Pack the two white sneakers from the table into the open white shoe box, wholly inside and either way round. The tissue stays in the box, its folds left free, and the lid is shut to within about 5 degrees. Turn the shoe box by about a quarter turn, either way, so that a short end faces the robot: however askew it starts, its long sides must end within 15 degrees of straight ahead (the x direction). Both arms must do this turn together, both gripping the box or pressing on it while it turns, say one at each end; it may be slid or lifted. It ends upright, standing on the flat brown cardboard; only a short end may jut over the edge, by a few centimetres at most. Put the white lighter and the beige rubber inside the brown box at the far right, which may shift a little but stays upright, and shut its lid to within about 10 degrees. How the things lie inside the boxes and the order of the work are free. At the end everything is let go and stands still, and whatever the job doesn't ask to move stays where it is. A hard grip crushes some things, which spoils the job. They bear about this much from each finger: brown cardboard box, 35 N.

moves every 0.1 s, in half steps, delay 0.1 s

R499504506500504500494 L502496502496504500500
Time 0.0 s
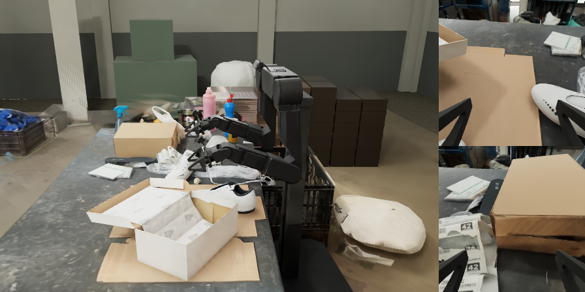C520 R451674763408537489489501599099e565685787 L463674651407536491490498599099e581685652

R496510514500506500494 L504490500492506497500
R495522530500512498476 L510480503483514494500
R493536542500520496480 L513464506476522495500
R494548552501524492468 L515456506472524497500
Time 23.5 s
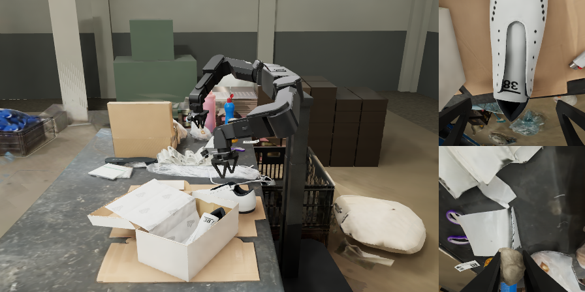C520 R472670773512599512411505545023e496583829 L507672618513596476538517591099e552593581

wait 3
R495500506502506500500 L500516498500498500500
R491500509500510500500 L502530498
R480500520500522502500 L507546491500496498500
R468498531500534502500 L512556483
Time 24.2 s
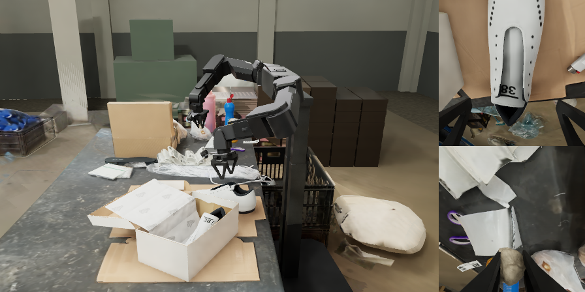C520 R472669774513599511413505549023e497583830 L507675620511597478538517591099e551593581

R462498538500540502500 L511558475496494496500e483510504
R456498537500540504500 L509556475496496498500e481510506
R454500535500538504500 L507548477
R454502533500538504500 L505544476
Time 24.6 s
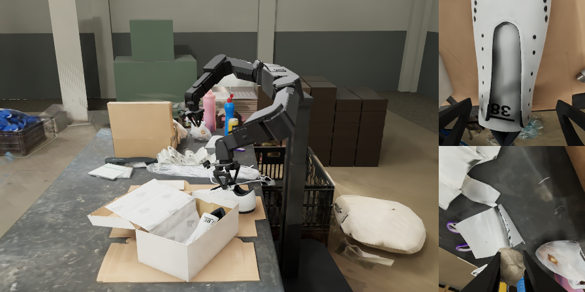C520 R466669780514599508429505570023e500583833 L508685618511597478537516591099e548596582

R449502528499536506500 L508538481
R447504524499534506500 L510528485496498496500
R442506516499532506500 L504514486496498498460
R439510509499528506500 L503510488496498498460
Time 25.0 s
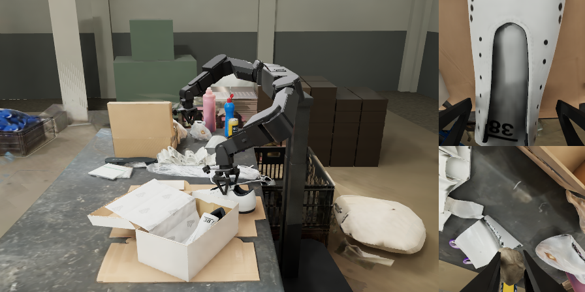C520 R456668786511599504449503586023e500584833 L509690616512597478536517592093e547597582

R430510496499524506500 L505508491498498498460
R427510488499522508500 L508508497500500496460
R423510487501520508500 L508508497500500496460
R425510490499522508500 L508508497500500498460
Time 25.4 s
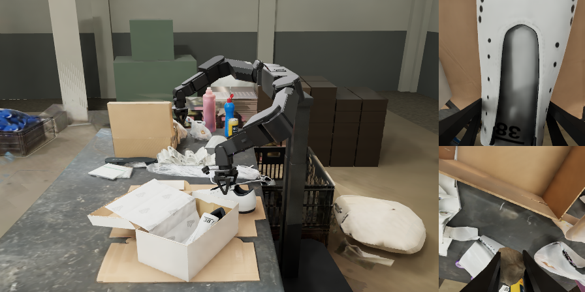C520 R443668787506600501465501594023e496585829 L508690615511597477535518592071e547597582

R423512489499522508500 L507498495500500498460
R424512492501522508500 L507490491
R425512490501522508500 L504464482500502498490
R427512488499522508500 L499442474500504500490
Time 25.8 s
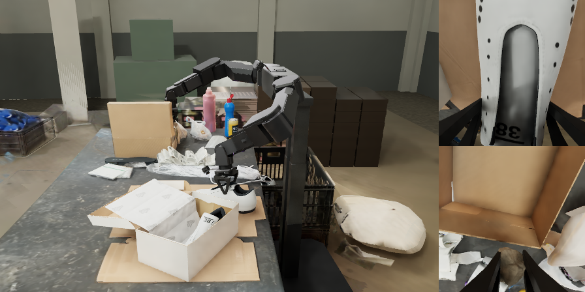C520 R428668787499600501480499598023e490587822 L509689615513596477538517591071e548597582

R431520484499522508500 L492426465
R440528481499520506500 L492424465498500504490
R455544471500514504500 L493424469500502504490
R464556464500512504500 L491424469499502506490
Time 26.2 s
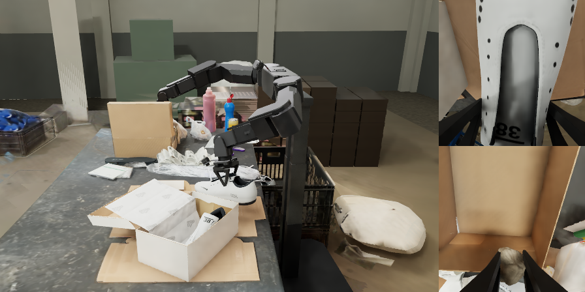C520 R415670785492600501494499600023e484590813 L508677611513596476542516589071e555591580

R477568457500510500500 L492422467
R483572456500508500500 L491424469499500506490
R488576462 L490430465499506506490
R493580475 L492436461497508506490
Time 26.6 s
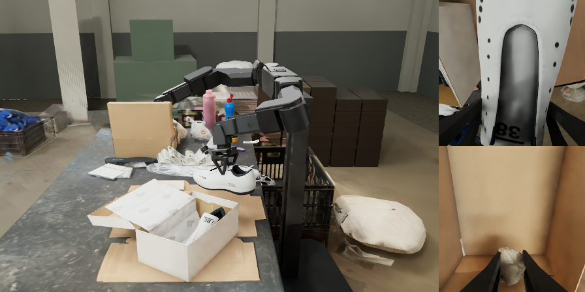C520 R410680779489599501500499600023e480598804 L507663607511596476547516587071e563587579

R495584487e492568463 L491452451495512506490
R497586492e494570461 L488462442495516508490
R499586488 L489474434493520507490
R499582490 L488480430491524509490
